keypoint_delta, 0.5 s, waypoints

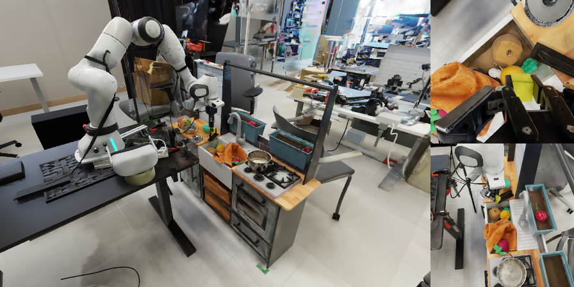R -25 662 1274, 2 100 -1, 1 1 100, 30. Camera 890, 0 52 85, 100 0 0

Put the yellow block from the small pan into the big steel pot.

R647486355513500532509498474
